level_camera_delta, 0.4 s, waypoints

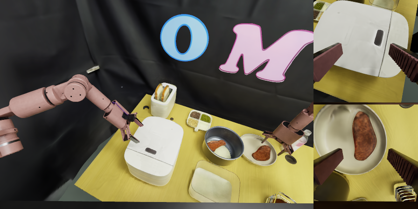R 622 746 402, 0 100 1, 56 1 -83, 80. L -74 578 383, 57 82 -8, -13 -1 -99, 80. Base. Camera 841, 0 71 70, 100 0 0

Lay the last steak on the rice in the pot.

R501577503500501500502 L500500500500500500501
